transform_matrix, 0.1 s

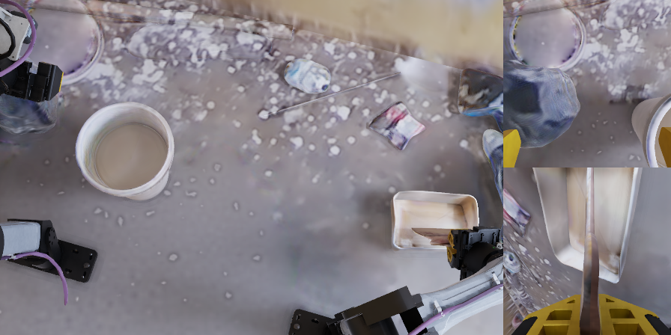R 215 -453 167, 37 33 -87, -87 -21 -45, 6. L 274 356 310, 48 0 -88, -1 -100 -1, 93. Camera -69 -148 1303, 27 8 -96, 27 -96 0
right matrix: 0.329 -0.869 0.370 0.215 -0.921 -0.209 0.329 -0.453 -0.208 -0.449 -0.869 0.167; gripper: 0.006
left matrix: 0.879 -0.012 0.477 0.274 -0.014 -1.000 -0.001 0.356 0.477 -0.006 -0.879 0.310; gripper: 0.093

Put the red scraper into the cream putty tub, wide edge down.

right matrix: 0.331 -0.871 0.363 0.217 -0.919 -0.211 0.333 -0.451 -0.214 -0.444 -0.870 0.129; gripper: 0.000
left matrix: 0.879 -0.012 0.477 0.274 -0.014 -1.000 -0.001 0.356 0.477 -0.005 -0.879 0.310
